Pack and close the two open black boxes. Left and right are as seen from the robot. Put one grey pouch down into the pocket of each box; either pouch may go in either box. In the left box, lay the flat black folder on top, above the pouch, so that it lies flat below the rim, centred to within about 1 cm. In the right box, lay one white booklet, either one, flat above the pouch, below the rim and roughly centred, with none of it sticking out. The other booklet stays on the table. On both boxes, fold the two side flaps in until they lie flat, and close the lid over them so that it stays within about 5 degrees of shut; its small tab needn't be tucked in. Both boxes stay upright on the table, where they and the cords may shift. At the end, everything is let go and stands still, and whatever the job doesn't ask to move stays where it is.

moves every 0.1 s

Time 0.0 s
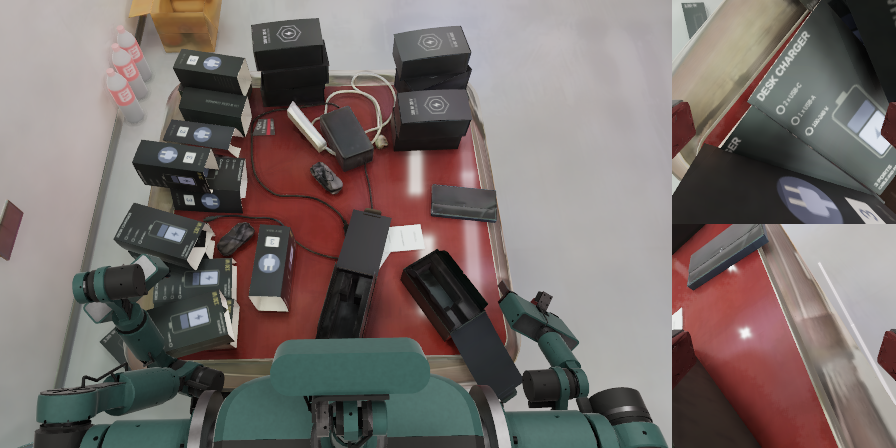C563 R601774347496560580585544471086e593761223 L396761346500594533574478564086e416760301

L498500501e498501499
R499502500 L492501503501500502500e492502499
R499502500 L485503505501500504500e485504495
L478504506501500506500e476506494
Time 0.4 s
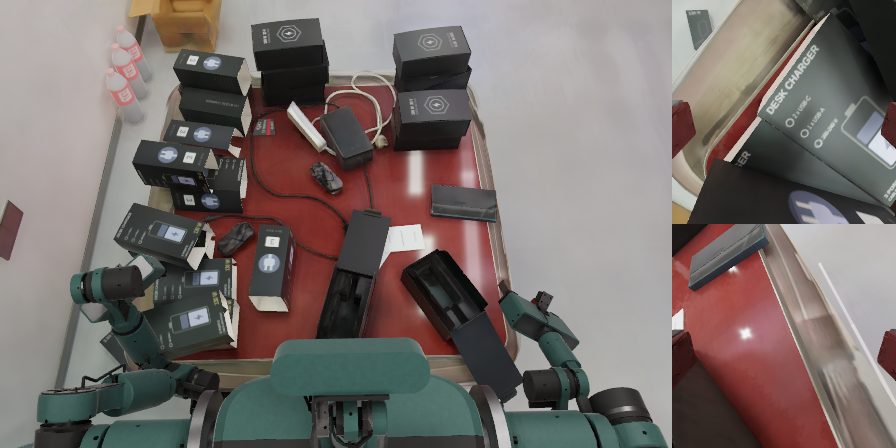C563 R601774347496560580585544471086e593761223 L392762348497594534575479563086e411761299

L472504507502500507500e469507491
L467504508502500508500e463506488
L463504509502501508500e457505486
L460503509503502509500e451502482
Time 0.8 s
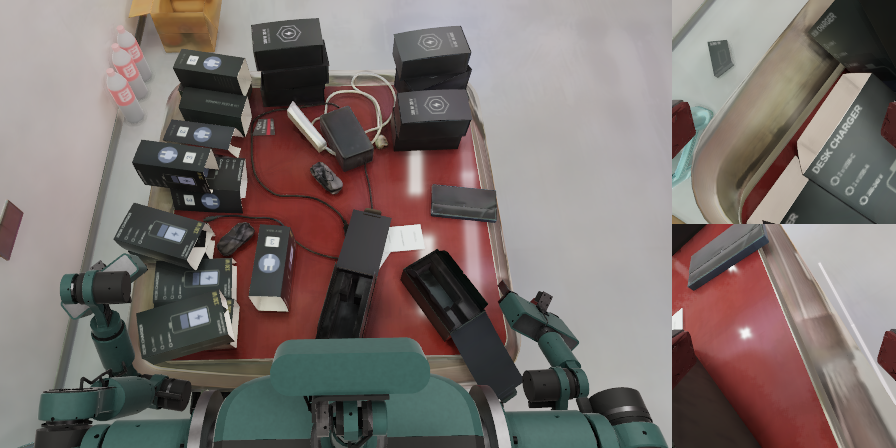C563 R601774347496560580585544471086e593761223 L380763351489592537577485562086e398763294

L458501509503502510500e447499480
L457500509502503509500e444494479
L457497509502504509500e440488477
L459494508502504509500e440482476
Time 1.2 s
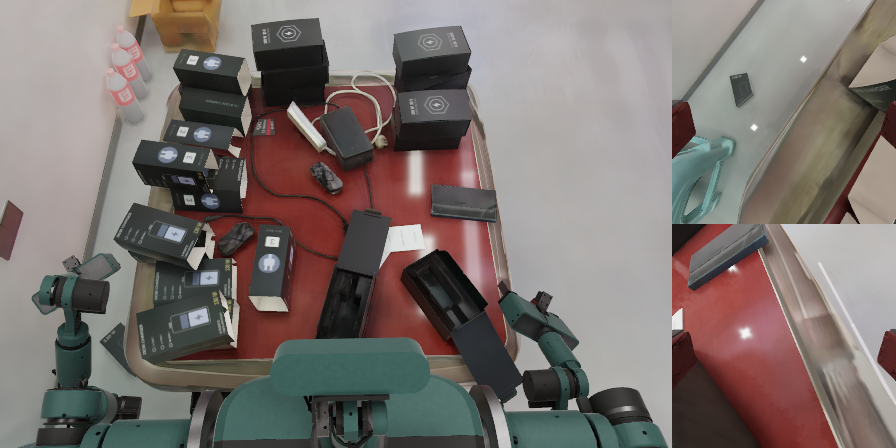C563 R601774347496560580585544471086e593761223 L362763354478588542581493558086e375761284

L462491508502505508500e440475476
L466488508502505507500e441467477
L471486508501506506500e444461479
L476484509501507505500e447454481
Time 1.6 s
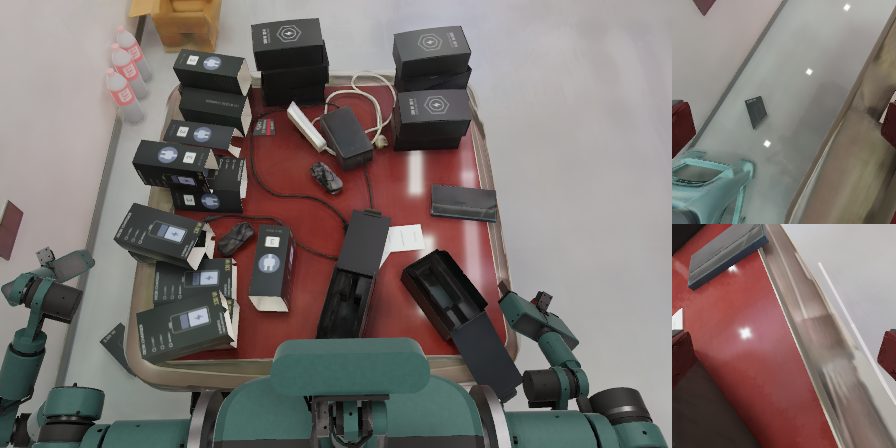C563 R601774347496560580585544471086e593761223 L348759358474584547587499550086e350748274

L481481509501507503500e452448485
L488479510500507502500e457443489
L495478511499506502500e463439495
L502478512499507501500e470437499
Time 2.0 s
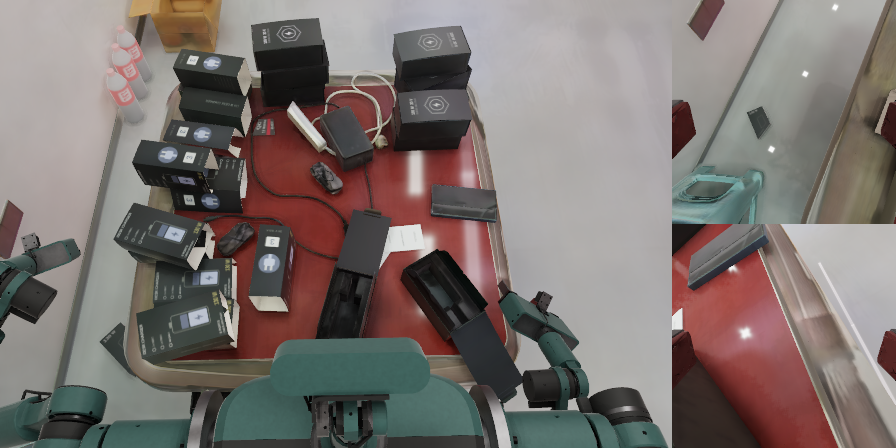C563 R601774347496560580585544471086e593761223 L343750362477583550591501541086e331725269

L509479512499507499500e477438501
L516480512499507498500e483438505
L520482511499506498500e490440508
L525483511498506497500e495442513
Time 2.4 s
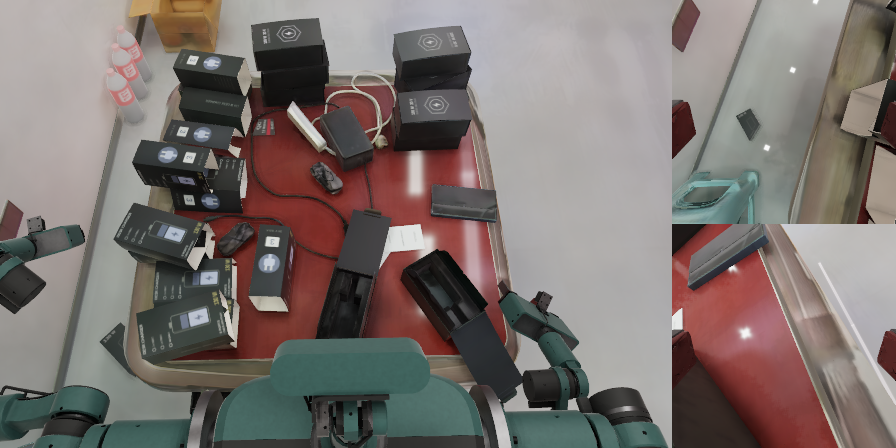C563 R601774347496560580585544471086e593761223 L352741368487585551596497529086e323696271

L529486511498506497500e500447516
L531488510498505496500e504452517
L532492507497504496500e507457518
L530493506497503496500e509462517
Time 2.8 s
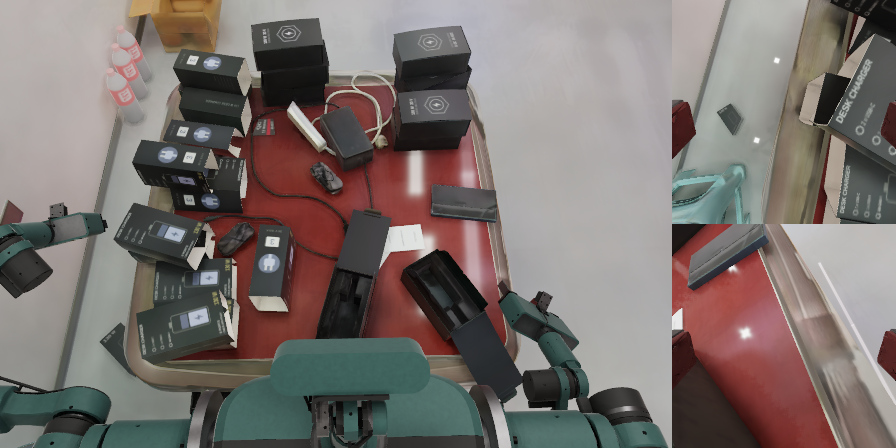C563 R601774347496560580585544471086e593761223 L366736372496587549597492522086e325677278

L528494506498503497500e510468516
L525497505498503497500e510474514
L520497504499502498500e509480512
L514498502499501499500e507486509
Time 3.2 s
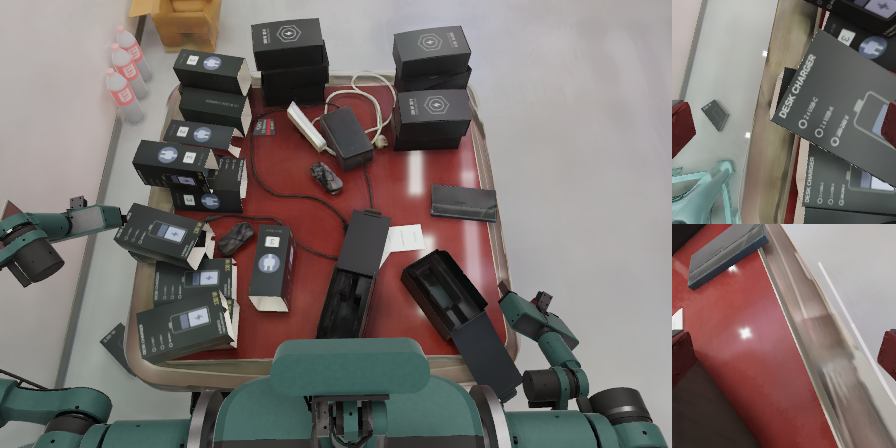C563 R601774347496560580585544471086e593761223 L376735373502589546597488519086e328667283

L507498502e504491506
L502499502e502496502
L500499501
hold
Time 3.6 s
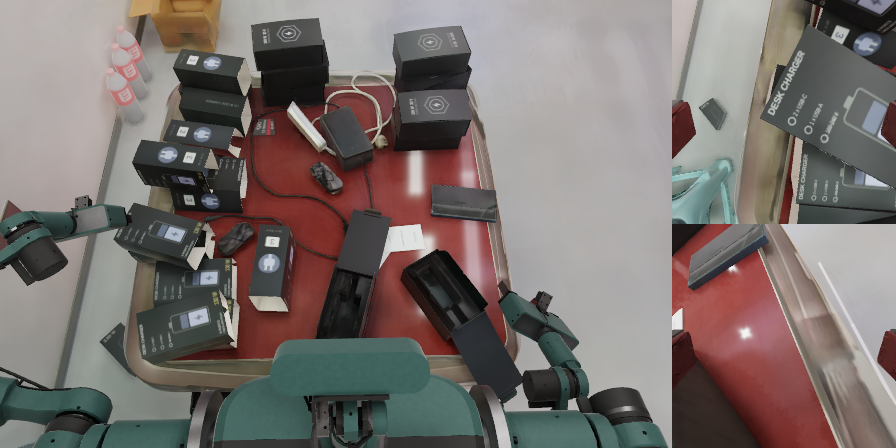C563 R601774347496560580585544471086e593761223 L378735373503589546598488518086e329665284

L499499501
L498499502
L498499502
hold
L497500502500500501500e501499501
L491501507499501505500e504494507
L484502513497503509500e510489515
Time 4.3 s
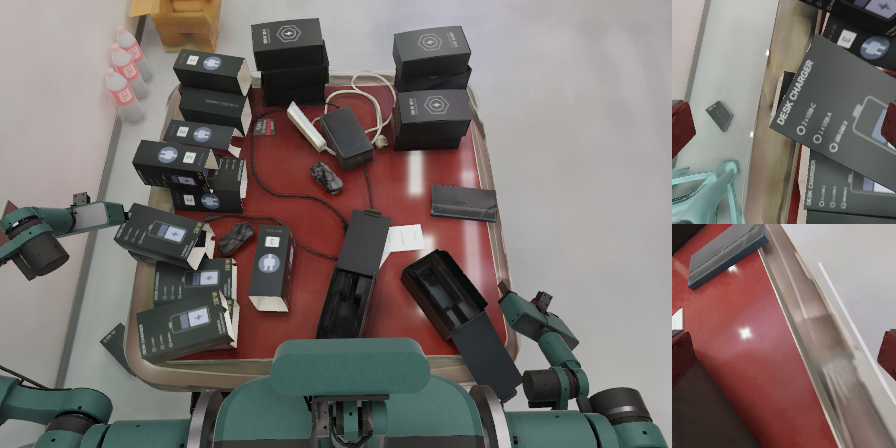C563 R601774347496560580585544471086e593761223 L375735376498589545598493517086e331663287

L481503519495505513500e515486523
L483503524494507515500e521486532
L491504529492510516500e527489539
L503507532491513516500e533493546
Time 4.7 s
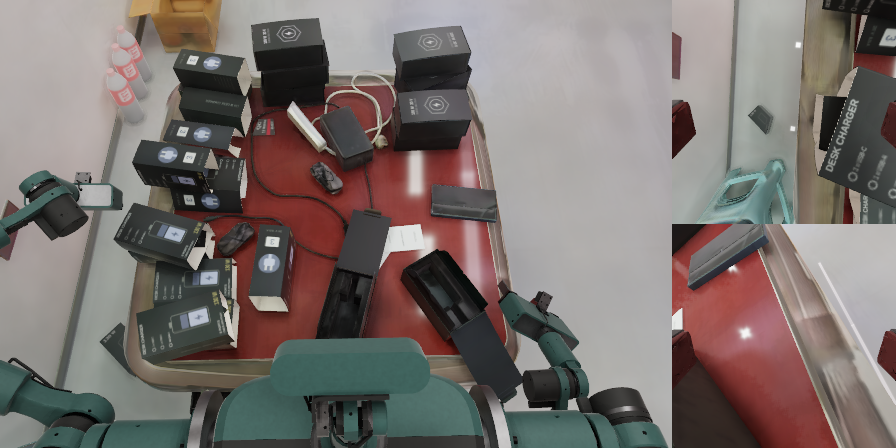C563 R601774347496560580585544471086e593761223 L369736387483591537599517503086e341658301

L520514532490516513500e538501550
L537519531488518510500e543510552
L552527527487519507500e548519552
L567537519487521503500e550528548
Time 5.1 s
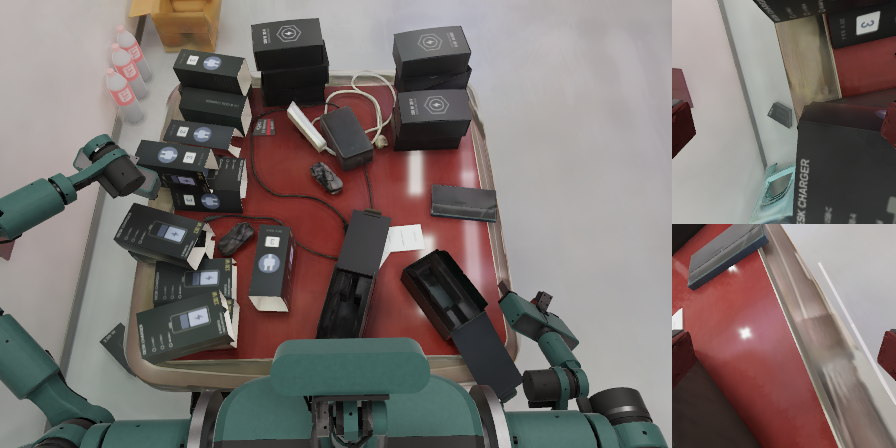C563 R601774347496560580585544471086e593761223 L386744400480594527592528472086e359663322

L575543508486521499500e549535541
L579546498485520496500e549540534
L578546489485518494500e546542527
L571543483486516493500e541540519
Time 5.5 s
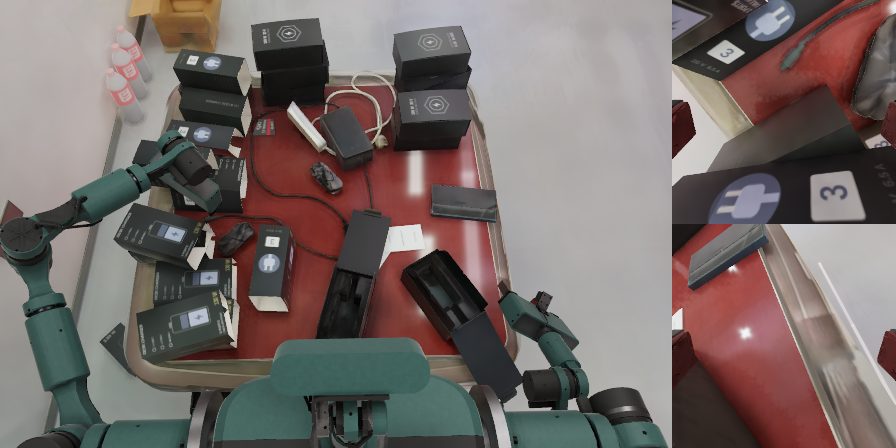C563 R601774347496560580585544471086e593761223 L415760401490599513582515445086e376677336

L560536480488513492500e533533512
L544526483491508494500e524524507
L526515488495505497500e514515503
L509505495498502499500e504506501
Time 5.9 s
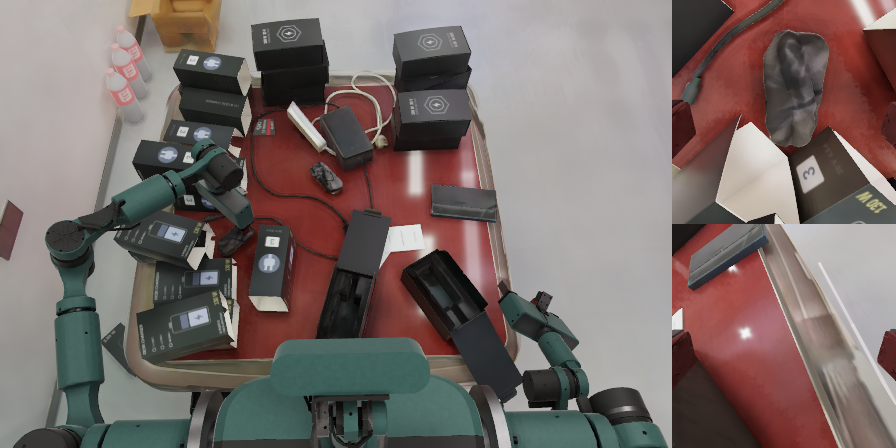C563 R601774347496560580585544471086e593761223 L435771394500600500574500432086e388688339

hold
hold
hold
hold
L500506499500500500478
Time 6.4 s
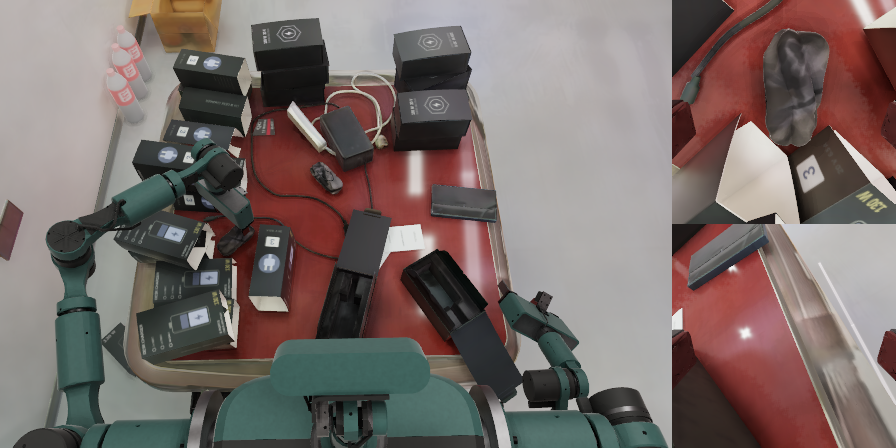C563 R601774347496560580585544471086e593761223 L435772394500600500574500432080e388689339

L499512497500501500478
L498514497500501500491
L498514497
L499513497500501500500
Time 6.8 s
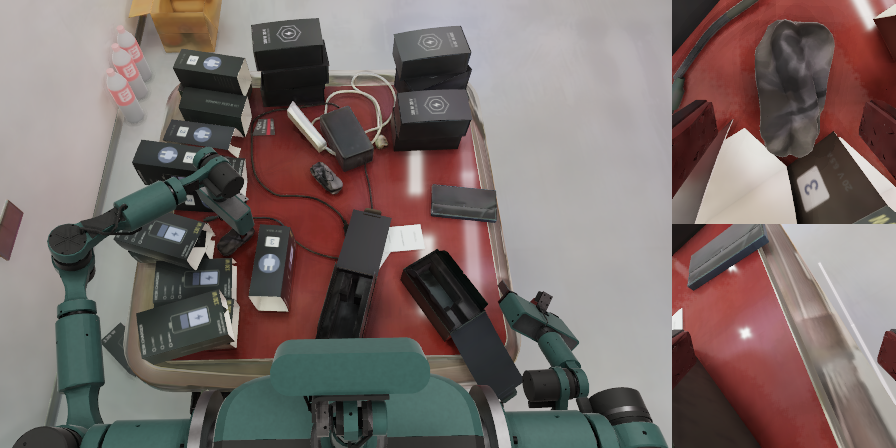C563 R601774347496560580585544471086e593761223 L435777392500600500573500432065e387691339

L499513497
L499510498
L498510498
L498513497
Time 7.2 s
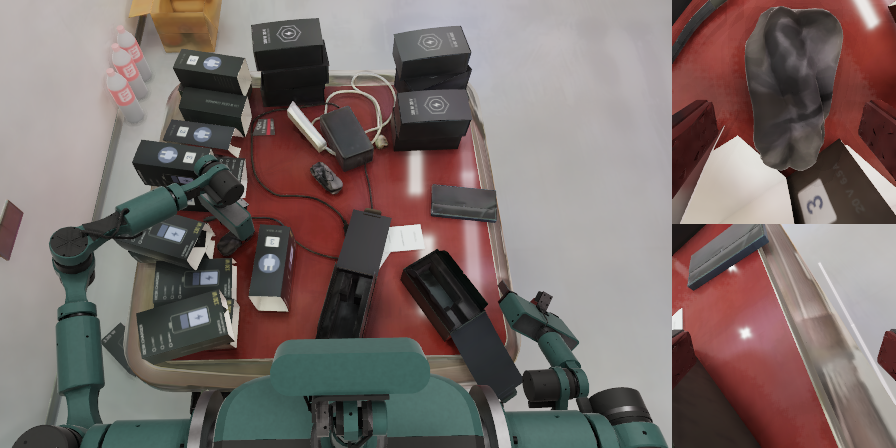C563 R601774347496560580585544471086e593761223 L434782391500600500572500431065e386694339

L498514497
L498513498
L498513497
L498514497
